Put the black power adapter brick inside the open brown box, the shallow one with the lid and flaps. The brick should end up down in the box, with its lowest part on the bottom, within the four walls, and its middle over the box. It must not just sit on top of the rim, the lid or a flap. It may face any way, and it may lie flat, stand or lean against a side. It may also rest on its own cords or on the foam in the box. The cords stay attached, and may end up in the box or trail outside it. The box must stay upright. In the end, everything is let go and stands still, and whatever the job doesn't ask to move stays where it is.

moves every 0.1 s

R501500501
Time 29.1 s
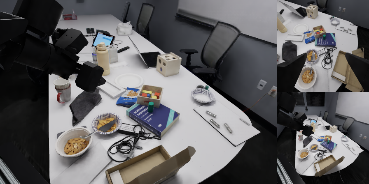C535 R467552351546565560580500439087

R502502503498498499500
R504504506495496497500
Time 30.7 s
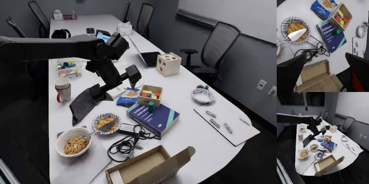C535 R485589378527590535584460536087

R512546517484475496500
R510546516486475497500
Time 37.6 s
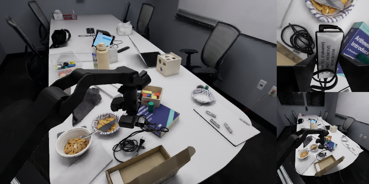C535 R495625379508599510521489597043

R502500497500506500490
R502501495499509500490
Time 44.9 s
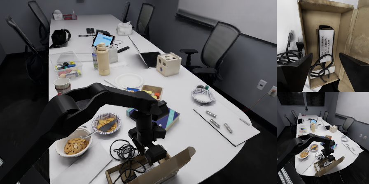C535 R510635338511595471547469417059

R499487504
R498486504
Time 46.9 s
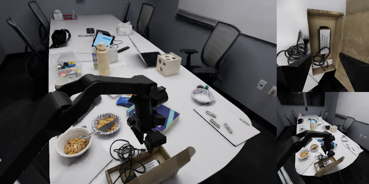C535 R508622341511595471546469417059

hold
hold
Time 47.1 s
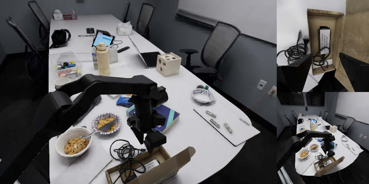C535 R508622341511595471546469417059

done
